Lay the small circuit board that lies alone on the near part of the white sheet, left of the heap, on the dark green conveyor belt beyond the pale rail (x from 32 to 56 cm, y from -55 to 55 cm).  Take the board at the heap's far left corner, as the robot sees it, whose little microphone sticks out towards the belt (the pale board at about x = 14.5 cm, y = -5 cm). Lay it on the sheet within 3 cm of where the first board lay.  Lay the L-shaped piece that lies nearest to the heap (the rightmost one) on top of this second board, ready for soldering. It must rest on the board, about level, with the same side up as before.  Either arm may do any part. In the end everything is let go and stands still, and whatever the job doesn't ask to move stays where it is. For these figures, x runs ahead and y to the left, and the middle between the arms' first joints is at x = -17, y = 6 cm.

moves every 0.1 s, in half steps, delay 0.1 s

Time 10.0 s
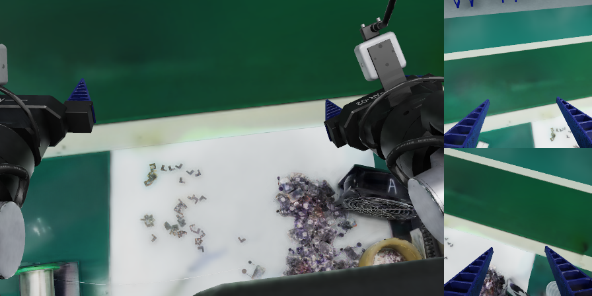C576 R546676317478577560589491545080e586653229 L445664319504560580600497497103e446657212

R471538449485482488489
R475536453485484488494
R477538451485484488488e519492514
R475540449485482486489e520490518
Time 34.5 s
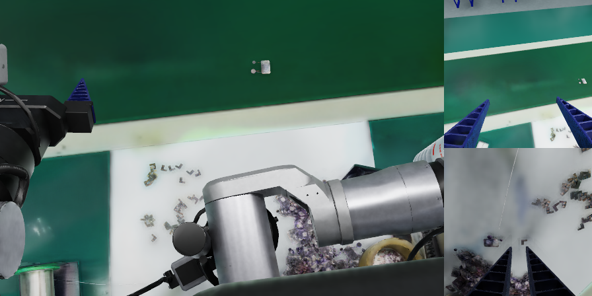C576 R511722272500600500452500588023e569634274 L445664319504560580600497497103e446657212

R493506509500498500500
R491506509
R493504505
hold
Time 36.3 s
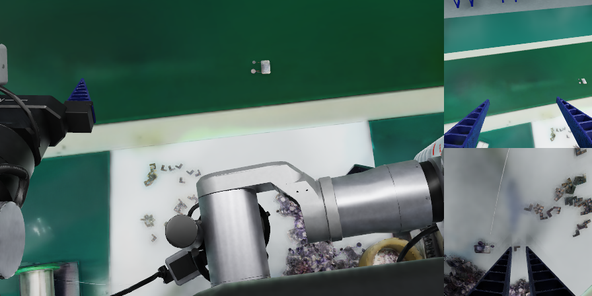C576 R509724273500600500451500587023e567634274 L445664319504560580600497497103e446657212

R502506498
R502506498
R502504496
R502504496
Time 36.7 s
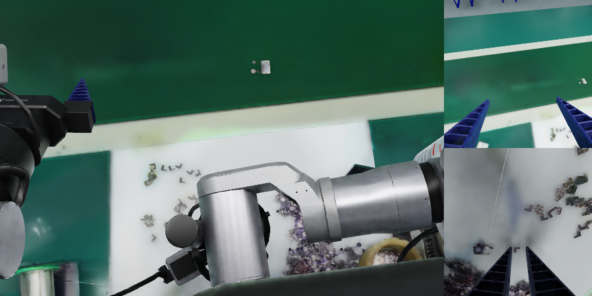C576 R509725273500600500451500587023e567634274 L445664319504560580600497497103e446657212

R502506498
R500506498
R500500500
hold
R500498500
R502498500
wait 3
R504500500
R506502501
R504502500500500500477
R502502498500500500477
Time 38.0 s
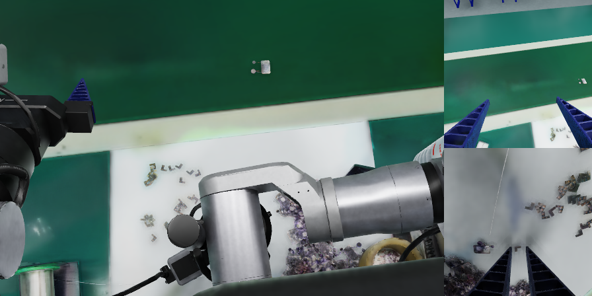C576 R510725273500600500451500587010e568634274 L445664319504560580600497497103e446657212

R500500498500500500491
R500502498500500500494
R500502498500500500494
R502502498500500500494
R502496498
R500492500
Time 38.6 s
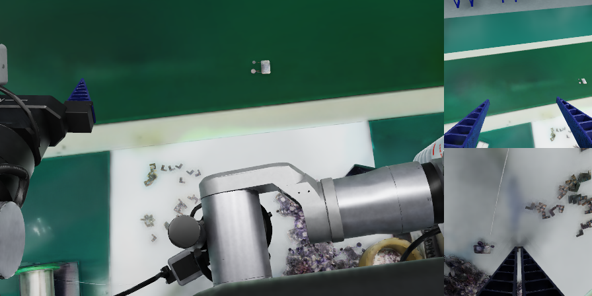C576 R510725273500600500451500587008e568634274 L445664319504560580600497497103e446657212

R500482500
R500476502
R498484502
R498494502
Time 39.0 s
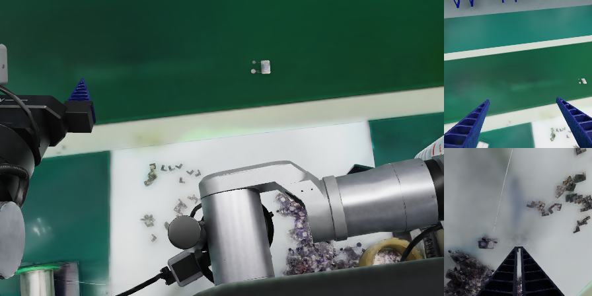C576 R510722273500600500451500587008e568633274 L445664319504560580600497497103e446657212

hold
hold
R505496492
R510496483500504500493
R517496470500508500493
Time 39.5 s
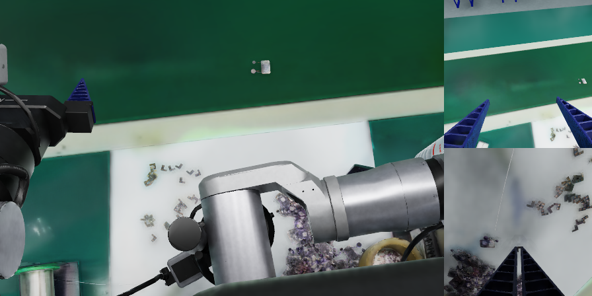C576 R510721272500600500453500588008e569634274 L445664319504560580600497497103e446657212

R520498462500510500493
R516498467498506500493
R515502473498504500493
R514504477500506500493
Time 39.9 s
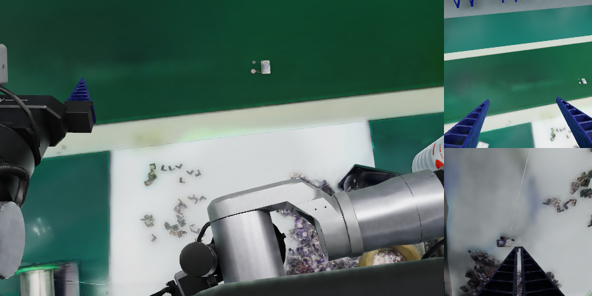C576 R513720266500600500458500591008e572635272 L445664319504560580600497497103e446657212

R512506477
R510504483500502500493
R509504487
R507504491
